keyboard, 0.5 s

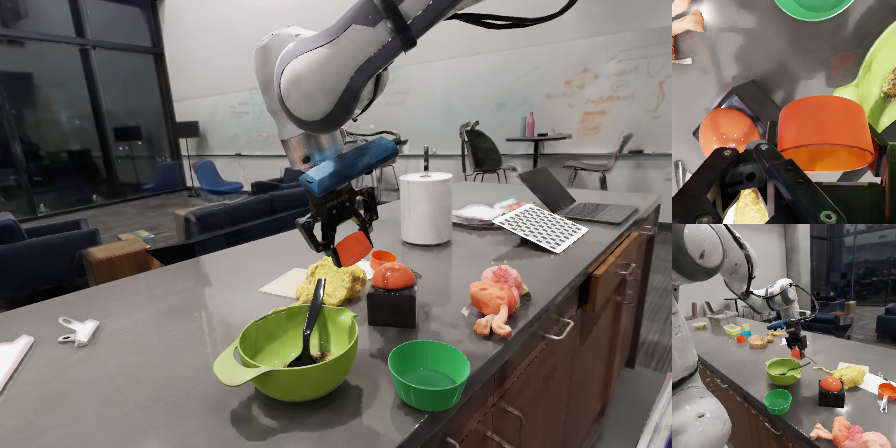R 15 212 601, 27 96 12, -83 29 -47, 61. Camera 401, -2 26 97, 100 6 0

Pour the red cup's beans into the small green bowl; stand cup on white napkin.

> d103 f34 s79 k4 q20 l13 x40
